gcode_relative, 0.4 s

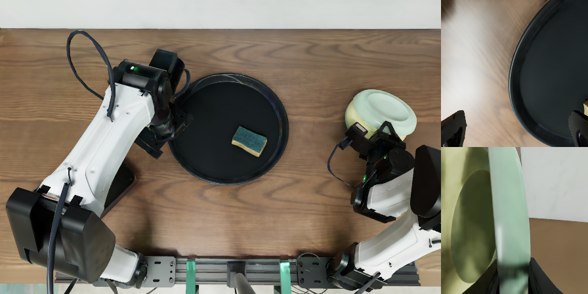R 366 -406 82, 88 -41 -22, 20 -10 98, 19. L 299 164 159, -2 0 -100, 79 -61 -2, 76. Camera 64 36 787, 33 1 -94, 1 -100 0

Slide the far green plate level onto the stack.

T1 G91 G1 X-3.4 Y1.7 Z4.8 A1.9 B3.7 C0.0 S37.1
T2 G91 G1 X-12.3 Y49.2 Z14.5 A0.1 B0.3 C-3.7 S76.3
